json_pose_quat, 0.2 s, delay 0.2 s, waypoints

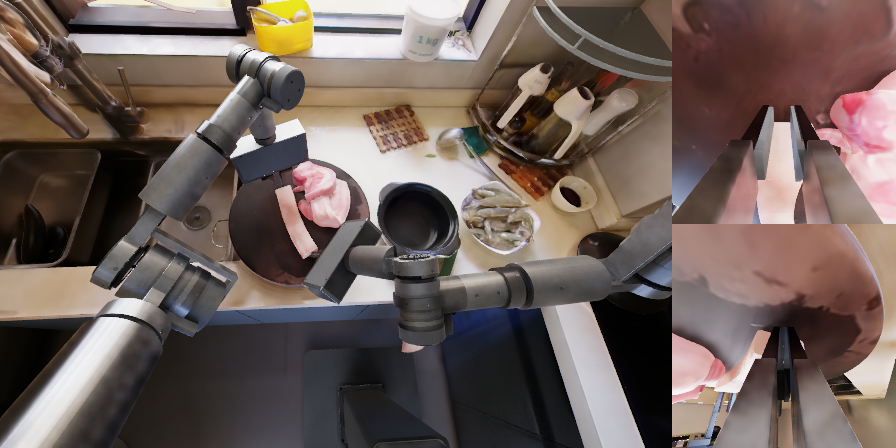R 432 180 55, 31 43 -85, -82 57 -1, 0. L 613 264 56, -7 -4 -100, 40 -92 1, 11. Camera 249 172 654, 40 -6 -92, -4 -100 5
{"right": {"position": [0.432, 0.180, 0.055], "rotation": [0.246, -0.446, 0.851, 0.125], "gripper": 0.000}, "left": {"position": [0.613, 0.264, 0.056], "rotation": [0.012, 0.978, 0.205, -0.038], "gripper": 0.011}}

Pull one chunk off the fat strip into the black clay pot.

{"right": {"position": [0.427, 0.171, 0.056], "rotation": [0.228, -0.477, 0.839, 0.128]}, "left": {"position": [0.595, 0.273, 0.055], "rotation": [0.015, 0.961, 0.273, -0.037]}}
